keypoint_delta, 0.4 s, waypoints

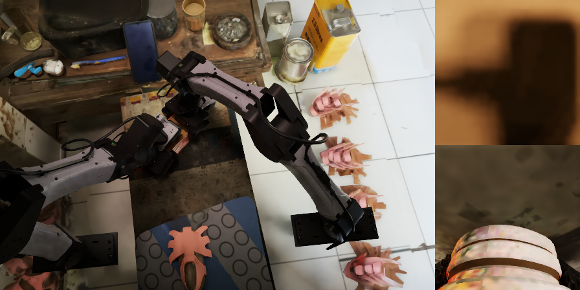R -112 919 342, -24 93 -29, 77 0 -64, 70. L -160 917 280, 29 89 34, 79 -1 -62, 66. Camera 933, -1 95 31, 100 2 0

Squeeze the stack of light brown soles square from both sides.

R500500500503500497497500503 L500500500496500503504500497
